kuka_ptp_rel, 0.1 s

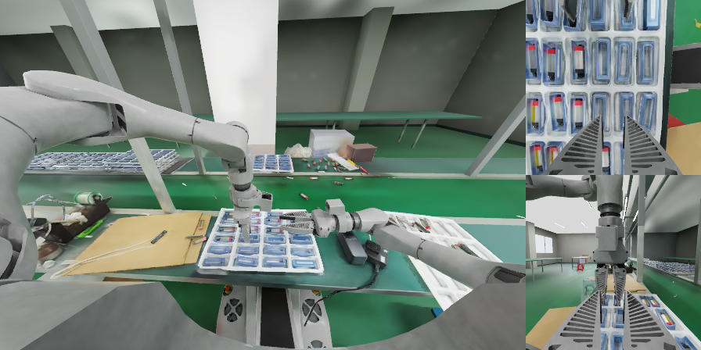R joints -69 -53 -42 -79 56 25 74, 154 -42 144, 0 100 0, 100 0 0, 38. L joints -21 36 113 -121 -64 69 -28, 147 97 75, 0 0 -100, -100 4 0, 35. Base. Camera -236 24 577, 86 2 -50, 1 -100 -2

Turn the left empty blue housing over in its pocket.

R: GRIP(39.4)
L: GRIP(35.7)
SET_base({forward 5.0, left 0.5, turn_left 0.00})
